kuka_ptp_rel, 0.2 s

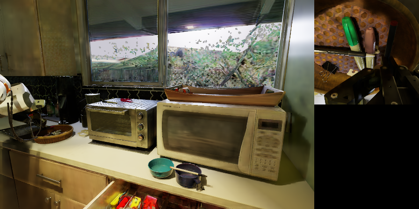R joints 50 48 -3 -67 -16 138 51, 599 615 76, 40 15 -90, -15 98 10, 7. Camera 33 -602 438, 86 48 -18, 48 -87 -1

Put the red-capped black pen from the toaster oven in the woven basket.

PTP_REL {A1 -0.17, A2 1.59, A3 0.05, A4 1.11, A5 -0.08, A6 0.46, A7 0.08}
GRIP(0.0)
